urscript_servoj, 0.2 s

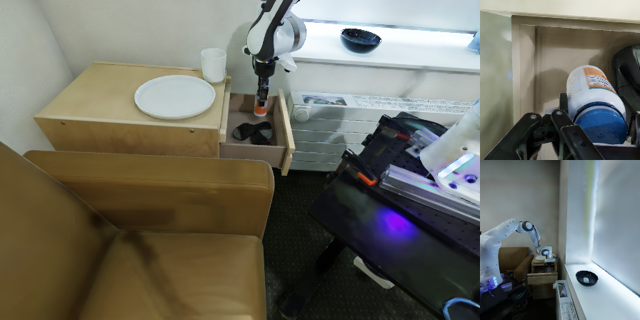R joints 9 53 -10 -104 15 155 -59, 610 -28 -24, -2 -2 -100, -72 69 0, 52. Camera 103 627 484, 46 -51 -72, -70 -72 6
servoj([0.1528, 0.9328, -0.1815, -1.8126, 0.2585, 2.7040, -1.0266])
rq_move(104)

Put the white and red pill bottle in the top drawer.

servoj([0.1026, 1.0308, -0.1362, -1.7291, 0.2820, 2.7448, -1.0352])
rq_move(220)
